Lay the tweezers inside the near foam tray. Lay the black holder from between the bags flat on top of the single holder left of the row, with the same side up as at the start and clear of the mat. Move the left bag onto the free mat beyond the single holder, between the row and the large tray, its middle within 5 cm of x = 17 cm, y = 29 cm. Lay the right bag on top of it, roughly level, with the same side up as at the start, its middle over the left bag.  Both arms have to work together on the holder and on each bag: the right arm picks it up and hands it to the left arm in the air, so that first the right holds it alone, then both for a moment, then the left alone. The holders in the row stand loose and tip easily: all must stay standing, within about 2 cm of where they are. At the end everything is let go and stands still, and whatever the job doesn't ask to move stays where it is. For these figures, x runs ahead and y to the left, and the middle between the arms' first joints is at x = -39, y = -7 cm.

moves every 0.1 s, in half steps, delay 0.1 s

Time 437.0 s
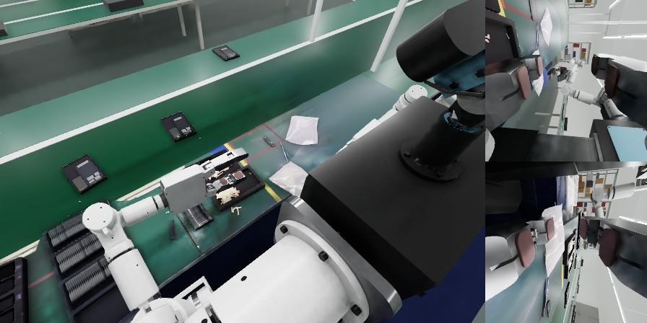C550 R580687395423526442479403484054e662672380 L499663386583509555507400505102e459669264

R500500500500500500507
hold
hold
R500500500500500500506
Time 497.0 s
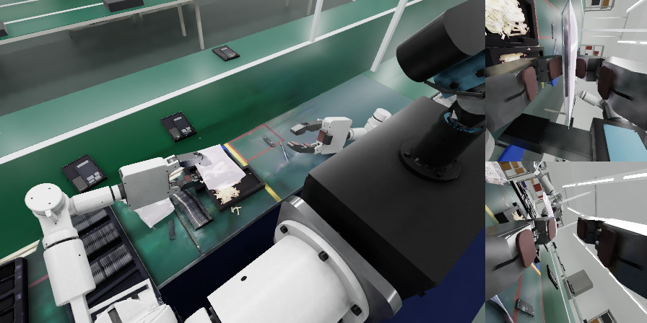C550 R548665422411472464512409540056e652673384 L470663386581524554518403515017e425654261

hold
hold
R500500500500500500505
hold
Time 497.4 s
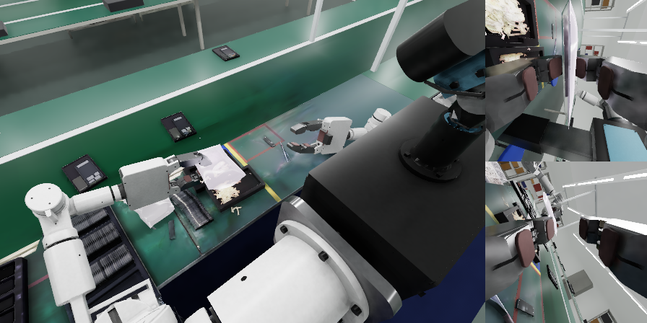C550 R548665422411472464512409540052e652673384 L470663386581524554518403515017e425654261

hold
R500500500500500500506
hold
hold
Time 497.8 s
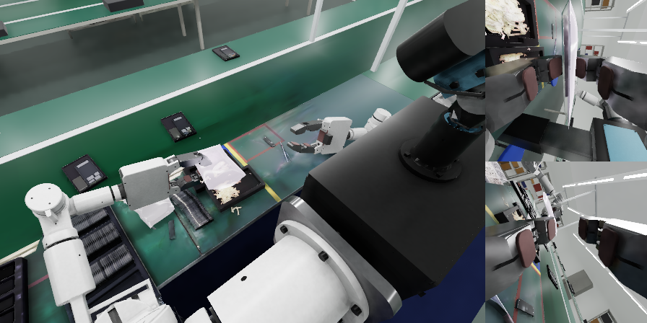C550 R548665422411472464512409540048e652673384 L470663386581524554518403515017e425654261

R500500500500500500506
hold
hold
R500500500500500500507
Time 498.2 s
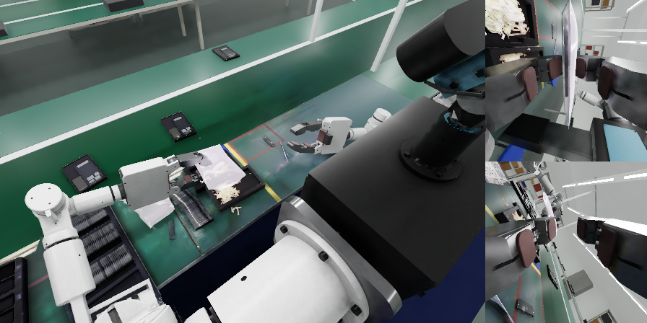C550 R548665422411472464512409540052e652673384 L470663386581524554518403515017e425654261

hold
hold
R500500500500500500506
hold
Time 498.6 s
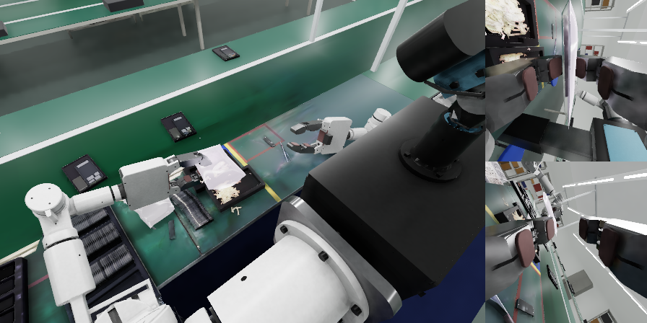C550 R548665422411472464512409540052e652673384 L470663386581524554518403515017e425654261

hold
R500500500500500500506
hold
hold
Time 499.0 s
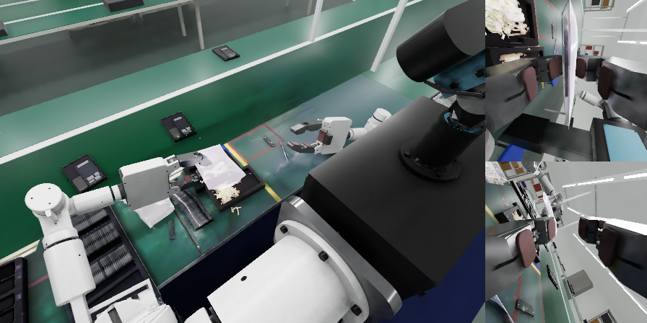C550 R548665422411472464512409540051e652673384 L470663386581524554518403515017e425654261

R501500508496504485505 L470502493498498503500
R501498516493506470500 L441504486498494506500
R502506521482514464500 L405504476497486508500
R502514531473524462507 L382506471494484508500
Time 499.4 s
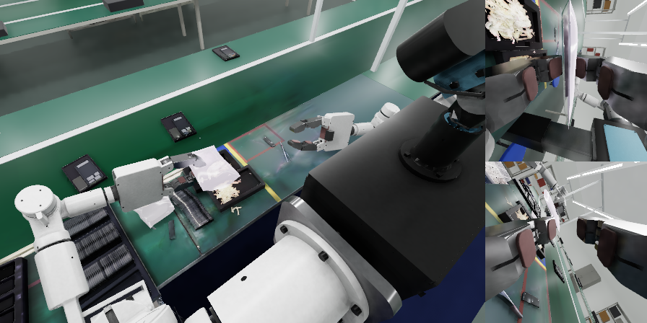C550 R548664424407483469501411546051e655674378 L462663385578526556520403517017e422652259

R498528536464532475500 L373506470496484509500
R495534534458538486500 L371508468496482509500
R496538532456542489520 L370510467493484510500
R496538529455542494516 L371514466492486511500
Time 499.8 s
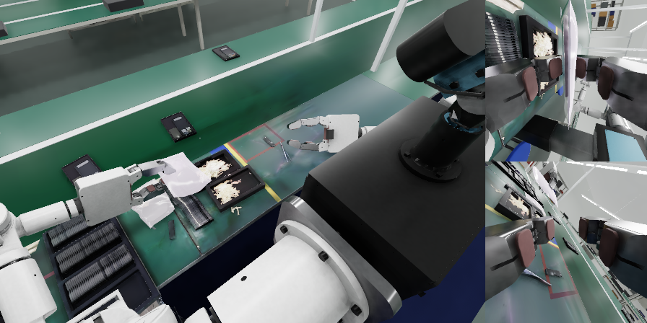C550 R547671434400497501503431572062e659673353 L432665377568534565524406525017e414645251

R498540516455540504505 L375528466488488516500
R501540506456542512500 L376542465484492518500
R500540500456542515500e468440353 L399546472482496517500e463446520
R500542500456544515500e470428363 L420548477484498515500
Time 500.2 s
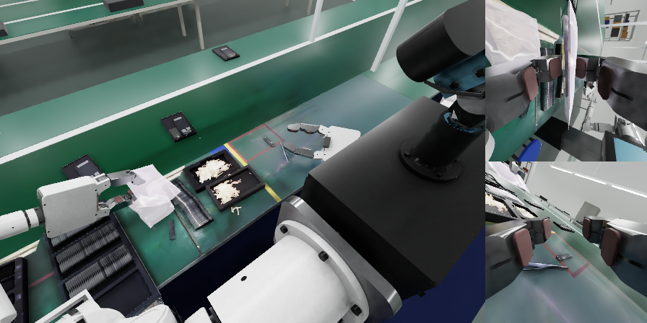C550 R547680438406497534532459585067e652664323 L406674369558550564533413537017e406636249

R500544493458544516500 L455548486491500508500
R499538494461546516500 L488550496
R501540486460548513500e568412419 L497544498
R496536479463548512500e556428445 L500534500
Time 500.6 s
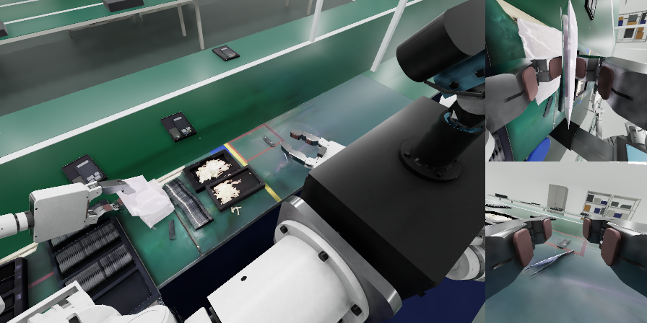C550 R548686440425501566566488574065e653649301 L400683368557554562537416540017e403632252

R495550476470536503500 L500520500500500500520
R495556484477526498500 L500506497499500502520
R498530493488514499500 L496502495499500502520
R496512495493502502500 L494502495499500502513
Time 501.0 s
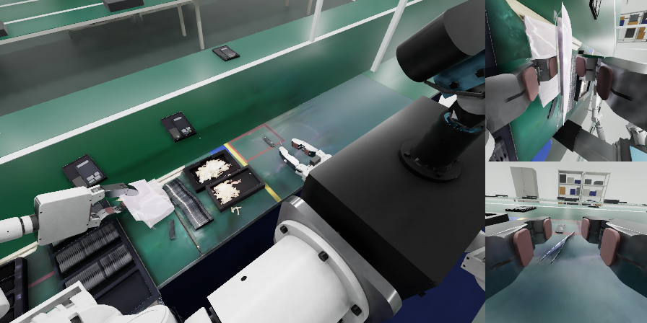C550 R547695437440512579580499561068e659641295 L400686368557555562537416540047e403633252

Re514506508 L488506489494500505500
L485508484490500507500
L483508482489500512500
L483508482489500512500
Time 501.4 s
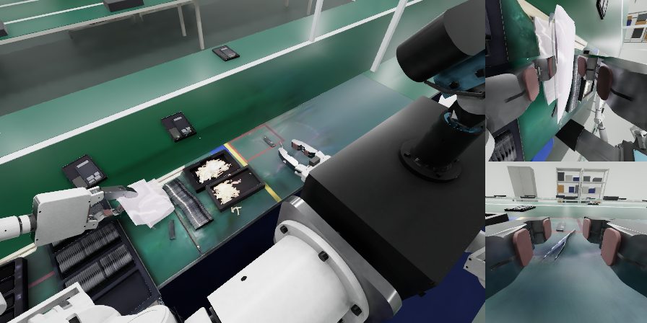C550 R548695437440512579580499560066e660642296 L398688365554560559540420545051e403632252

L486490485491502508500
L490472487494500505500
L492440494498500503540
L494416495499500502540
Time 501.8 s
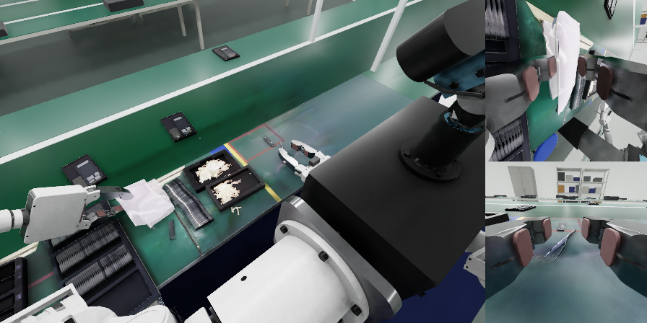C550 R548695437440512579580500560065e660642296 L395683362551567554545426550076e400628251

L492414497502500501525
L494426498502500501512
L496460499
L497488500
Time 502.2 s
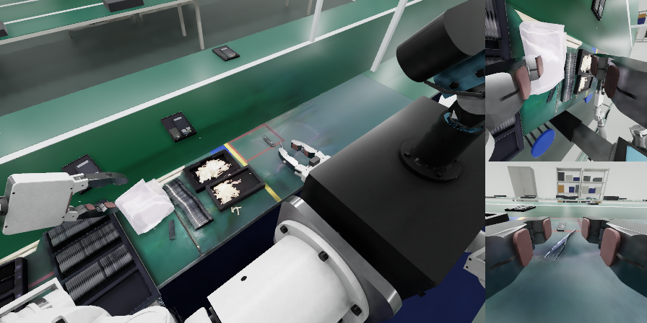C550 R548695437440512579580500560066e660642296 L394668361550567555545426549102e397623251

hold
hold
hold
hold
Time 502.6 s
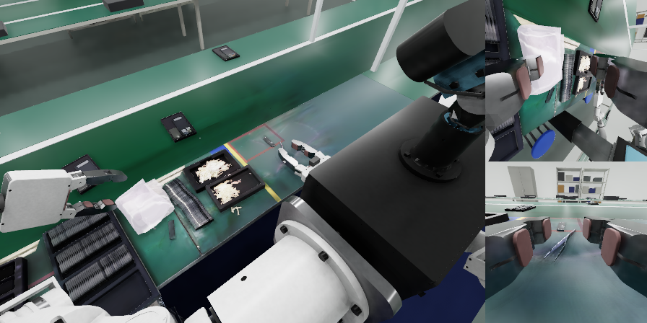C550 R548695437440512579580500560065e660642296 L394667362550567555545425549101e397622251

hold
hold
hold
hold
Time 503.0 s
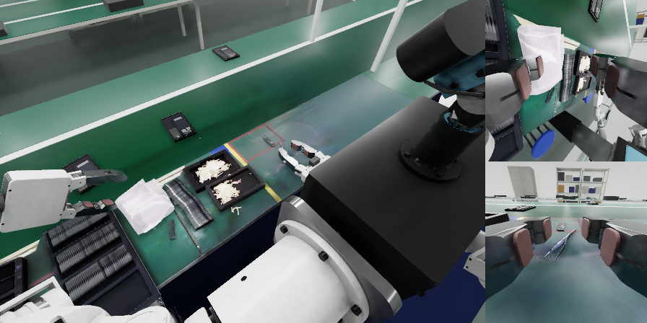C550 R548695437440512579580500560066e660642296 L394667362550567555545425549101e397622251

hold
hold
hold
hold
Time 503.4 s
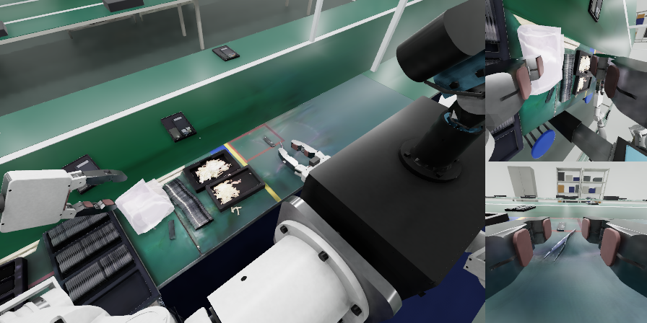C550 R548695437440512579580500560067e660642296 L394667362550567555545425549101e397622251

hold
hold
hold
hold
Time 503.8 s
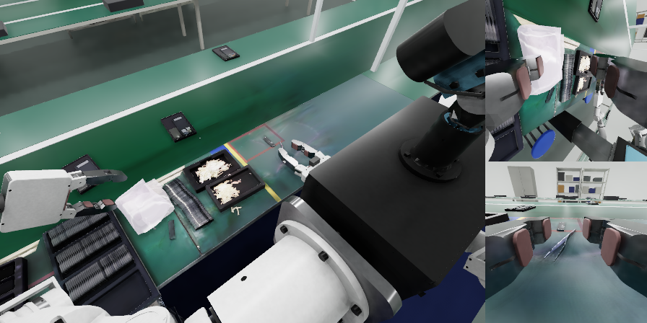C550 R548695437440512579580500560066e660642296 L394667362550567555545425549101e397622251

hold
hold
hold
hold
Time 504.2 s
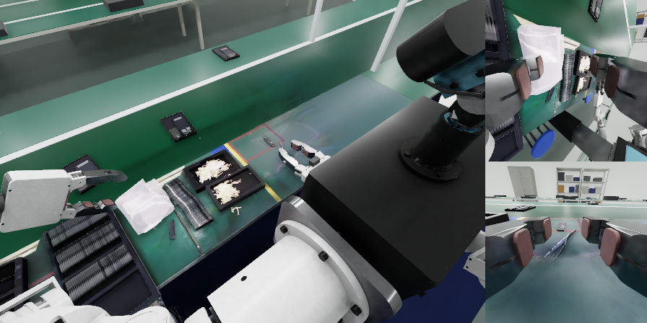C550 R548695437440512579580500560066e660642296 L394667362550567555545425549101e397622251

hold
hold
hold
hold
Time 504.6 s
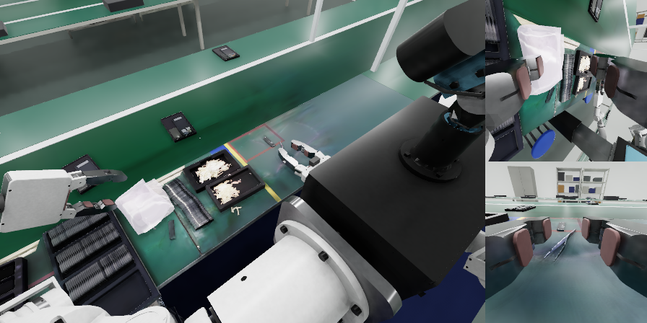C550 R548695437440512579580500560067e660642296 L394667362550567555545425549101e397622251

hold
hold
hold
hold
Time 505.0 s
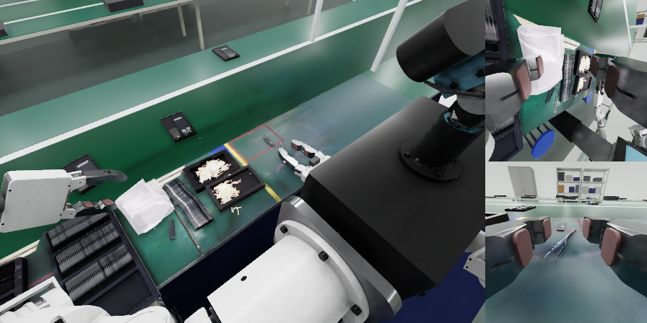C550 R548695437440512579580500560065e660642296 L394667362550567555545425549101e397622251

hold
hold
hold
hold
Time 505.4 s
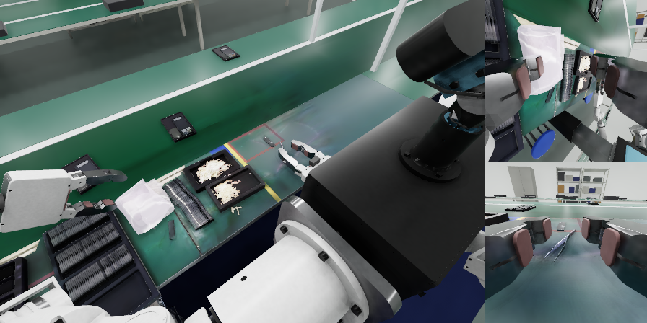C550 R548695437440512579580500560065e660642296 L394667362550567555545425549101e397622251

hold
hold
hold
hold
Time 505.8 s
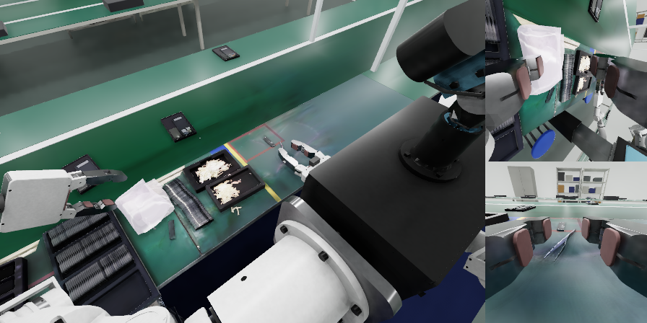C550 R548695437440512579580500560066e660642296 L394667362550567555545425549101e397622251

hold
hold
hold
hold
